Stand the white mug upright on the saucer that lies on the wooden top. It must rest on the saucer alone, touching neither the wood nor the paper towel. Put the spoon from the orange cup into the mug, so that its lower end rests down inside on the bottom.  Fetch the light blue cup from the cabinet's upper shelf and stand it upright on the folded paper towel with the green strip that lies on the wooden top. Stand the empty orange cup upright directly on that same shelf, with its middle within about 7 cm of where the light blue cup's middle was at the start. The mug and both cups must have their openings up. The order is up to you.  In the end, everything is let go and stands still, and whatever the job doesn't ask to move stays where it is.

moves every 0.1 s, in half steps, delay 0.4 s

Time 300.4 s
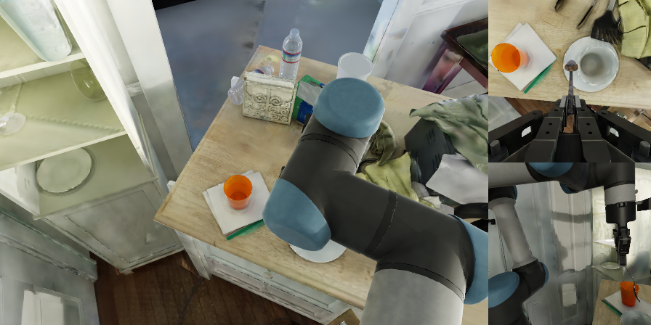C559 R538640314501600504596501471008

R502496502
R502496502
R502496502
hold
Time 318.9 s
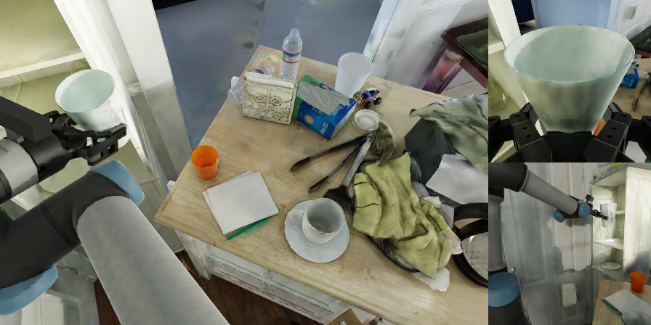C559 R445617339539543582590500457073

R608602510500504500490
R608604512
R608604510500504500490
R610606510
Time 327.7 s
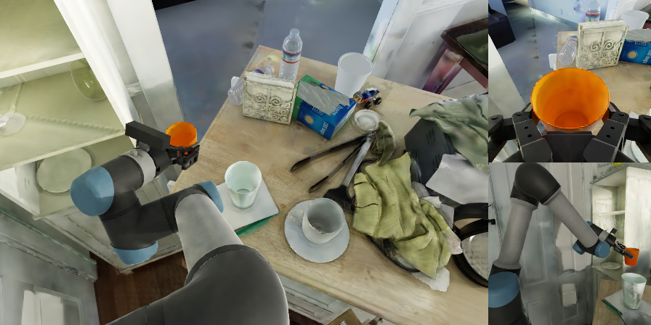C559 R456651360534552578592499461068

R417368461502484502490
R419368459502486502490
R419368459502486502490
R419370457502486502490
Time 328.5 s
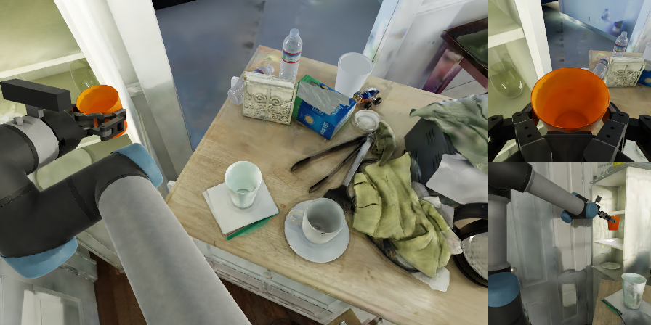C559 R429610347520552583597499477068

R423400541500488500490
R441444594500492502490
R460476621
R476504633
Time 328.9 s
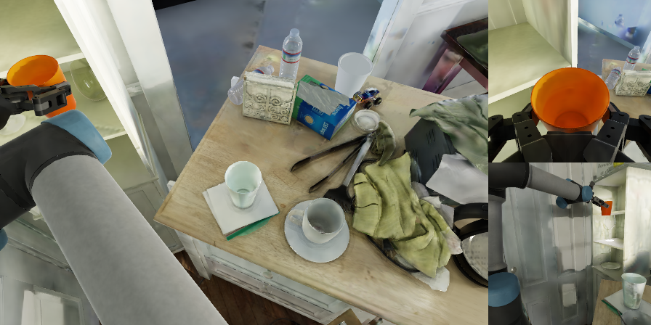C559 R412586344511552585599499487068

R480506625
R487504590
R490502562
R495500526
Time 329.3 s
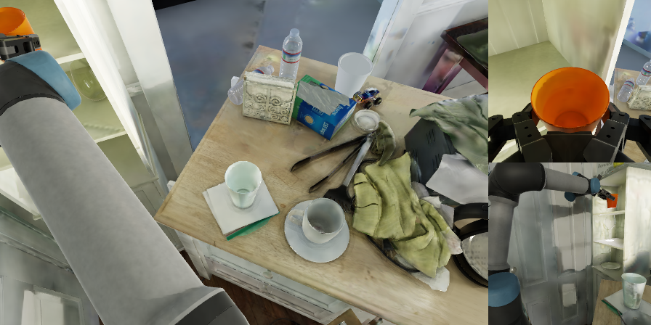C559 R405581364509552585599500489068

R498500512
hold
hold
hold
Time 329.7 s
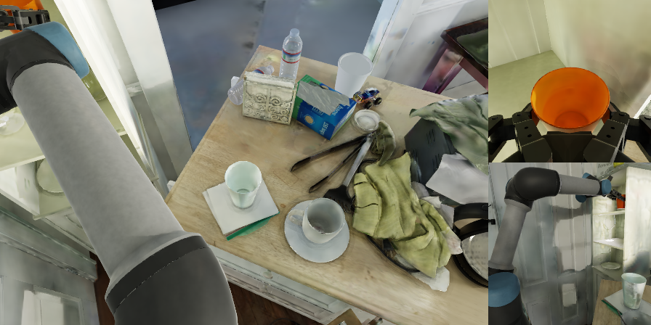C559 R403582375509552585599500489068

hold
R500506500
R500514500
R500518500
R500518500
R500512500
R500508500
R502504500
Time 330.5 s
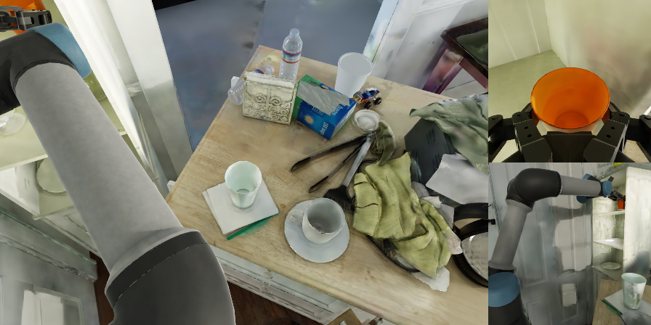C559 R403584375509552585599500489068

R502506498
R500506498
hold
hold
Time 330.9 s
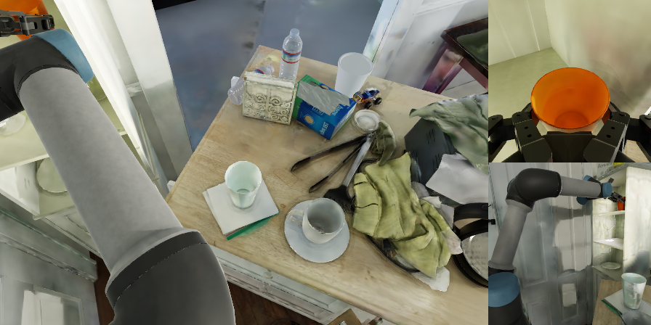C559 R403585375509552585599500489068

hold
R500500498500500498517
R500500498500500498517
R500500500500500500517
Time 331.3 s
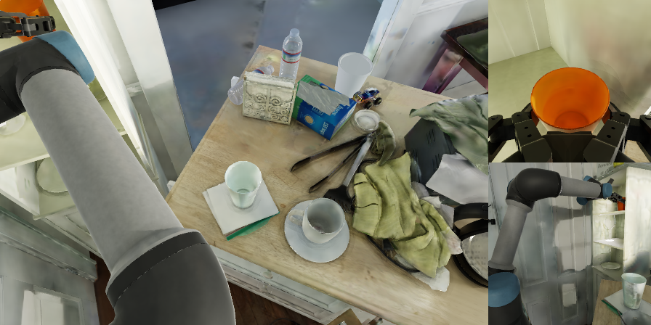C559 R403586375509552585599500489068

R500500500500500500513
hold
hold
hold
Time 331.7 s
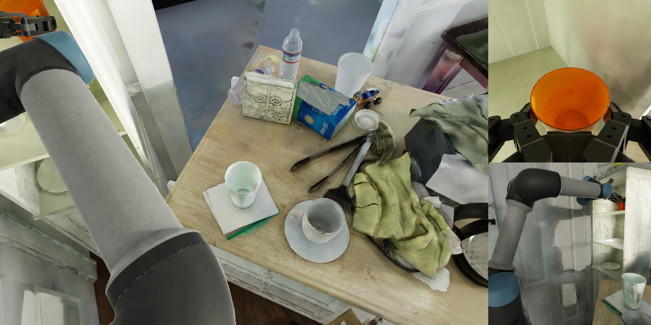C559 R403586375509552585599500489084

hold
R497498484
R495494470
R492488430
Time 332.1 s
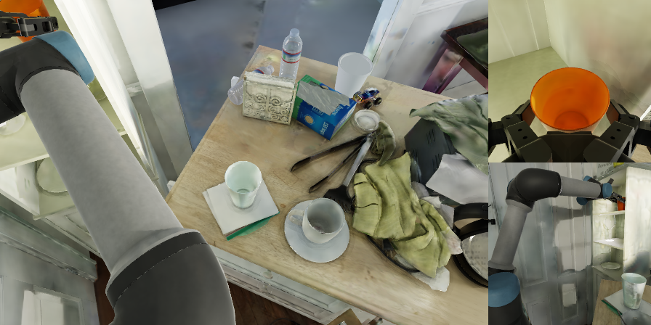C559 R403586375509552585599500489085

R491480402
R490476380
R490474380
R491480408
R494484436
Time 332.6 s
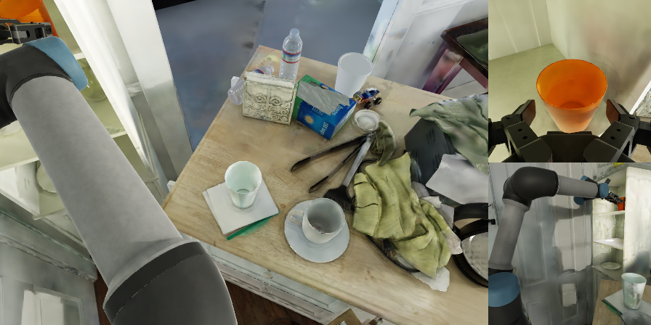C559 R402585365509552585599499489085

R499490472
R502494486
R502496498
R502496498
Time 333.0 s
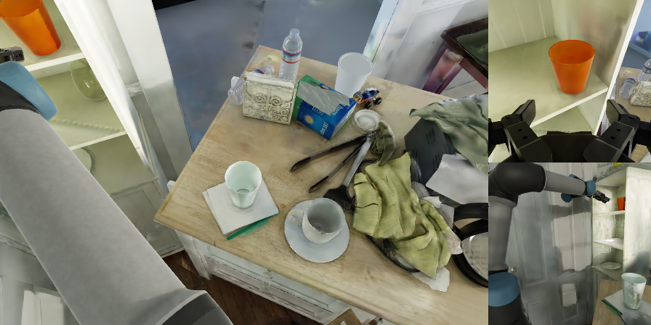C559 R400582348509552585599499489085

R502496498
R502496498
R502496500
hold
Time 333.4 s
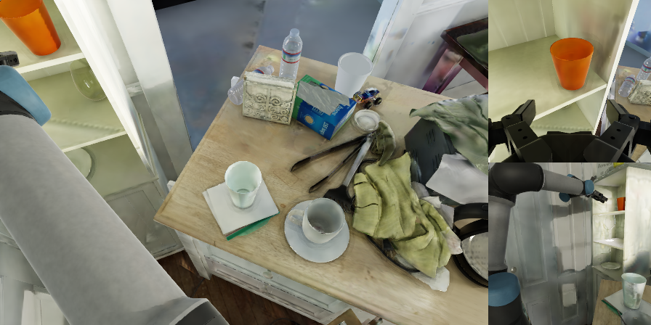C559 R400582346509552585599499489085

hold
hold
hold
hold
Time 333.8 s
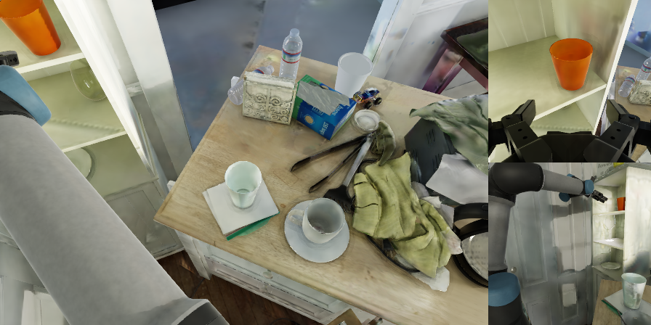C559 R400581346509552585599499489085

hold
hold
hold
hold
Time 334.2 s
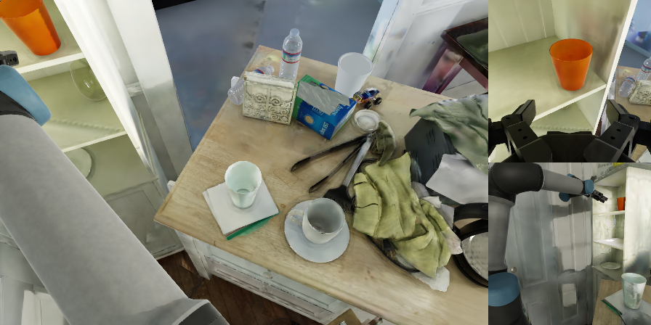C559 R400581346509552585599500489085

hold
hold
hold
hold
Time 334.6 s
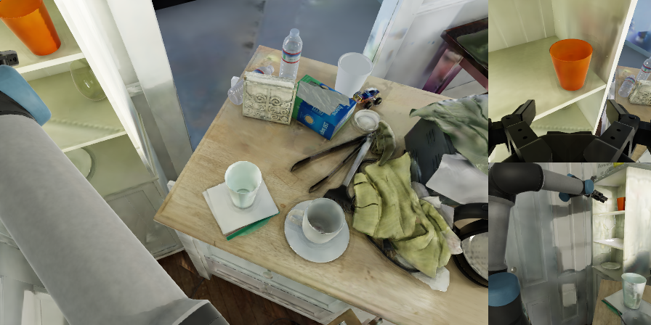C559 R400581346509552585599500489085

done
